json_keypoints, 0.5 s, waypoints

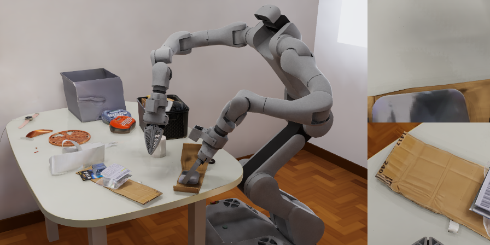R 595 122 127, 29 40 -87, 81 -58 0, 0. L 450 182 26, 40 -32 -86, -62 -78 1, 102. Camera 1025 1683 841, -32 -88 -34, -94 34 0
{"right": {"points": [561.0, 74.2, 231.8, 587.1, 127.6, 127.1, 603.4, 116.0, 127.2]}, "left": {"points": [401.9, 221.2, 128.9, 412.1, 134.5, 26.4, 487.7, 230.1, 25.5]}}

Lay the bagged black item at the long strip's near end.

{"right": {"points": [561.1, 74.0, 231.7, 587.2, 127.5, 127.0, 603.5, 115.8, 127.0]}, "left": {"points": [411.7, 217.3, 126.1, 422.7, 129.8, 23.8, 498.8, 227.7, 23.4]}}
